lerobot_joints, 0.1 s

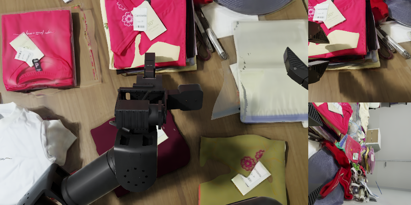R joints 31 -9 -53 -160 -38 55 32, 379 -337 226, 93 27 -26, 28 -96 0, 108. L joints -30 19 -62 -122 -89 51 -88, 444 -21 71, 66 -18 -73, -70 20 -68, 37. Camera 190 39 860, 20 -5 -98, -27 -96 0
{"right_j1.pos": 31.1, "right_j2.pos": -9.0, "right_j3.pos": -53.4, "right_j4.pos": -160.4, "right_j5.pos": -38.0, "right_j6.pos": 54.9, "right_j7.pos": 32.4, "right_grip.pos": 100, "left_j1.pos": -29.8, "left_j2.pos": 19.3, "left_j3.pos": -61.7, "left_j4.pos": -121.8, "left_j5.pos": -88.5, "left_j6.pos": 51.0, "left_j7.pos": -88.1, "left_grip.pos": 34}

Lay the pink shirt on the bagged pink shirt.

{"right_j1.pos": 31.1, "right_j2.pos": -9.0, "right_j3.pos": -53.4, "right_j4.pos": -160.4, "right_j5.pos": -38.0, "right_j6.pos": 54.9, "right_j7.pos": 32.4, "right_grip.pos": 100, "left_j1.pos": -28.5, "left_j2.pos": 21.4, "left_j3.pos": -63.9, "left_j4.pos": -123.4, "left_j5.pos": -89.0, "left_j6.pos": 53.2, "left_j7.pos": -84.6, "left_grip.pos": 35}
